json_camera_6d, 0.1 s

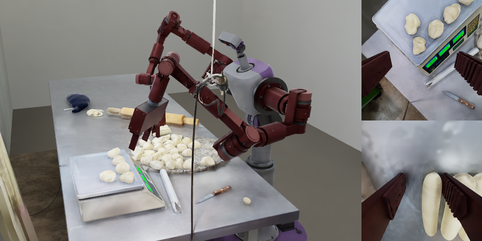R -132 74 2163, 1 94 33, -46 -29 84, 43. L -146 74 1429, -34 82 47, 42 -31 85, 80. Camera 827, 0 -94 -34
{"right": {"position": [-0.132, 0.074, 2.163], "rotation": [-0.890, 0.157, -0.429, -0.456, -0.294, 0.840], "gripper": 0.043}, "left": {"position": [-0.146, 0.074, 1.429], "rotation": [-0.842, -0.484, 0.238, 0.420, -0.311, 0.853], "gripper": 0.080}}

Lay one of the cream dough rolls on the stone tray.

{"right": {"position": [-0.122, 0.071, 2.167], "rotation": [-0.890, 0.156, -0.429, -0.457, -0.293, 0.840], "gripper": 0.043}, "left": {"position": [-0.149, 0.074, 1.429], "rotation": [-0.845, -0.482, 0.232, 0.414, -0.315, 0.854], "gripper": 0.080}}
